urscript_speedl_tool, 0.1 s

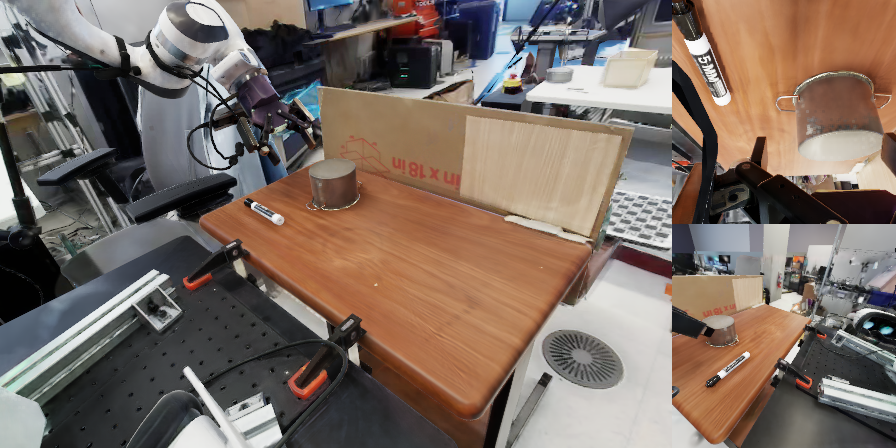R -108 267 678, 47 75 -46, 71 -2 70, 87. Camera 356, -6 54 84, 99 11 0

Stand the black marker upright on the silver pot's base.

speedl(in_tool([0.048, -0.160, 0.007, -0.03, 0.17, -0.02]), a=5)
rq_move(117)
